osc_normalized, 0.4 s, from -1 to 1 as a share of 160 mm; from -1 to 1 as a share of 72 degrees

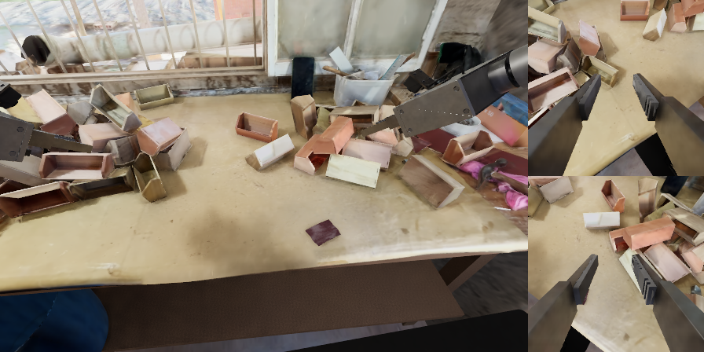R 498 -260 205, 61 33 -72, 48 -88 0, 36. L 497 235 224, 57 -40 -72, -57 -82 0, 34. Base. Head -9 43. Camera 143 -7 446, 73 -10 -68, -15 -99 -1

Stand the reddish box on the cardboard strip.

[0.000, 0.000, 0.000, 0.000, 0.000, 0.000, 0.26, 0.000, 0.000, 0.000, 0.000, 0.000, 0.000, 0.26, 0.117, -0.028, 0.000, 0.000, 0.000]
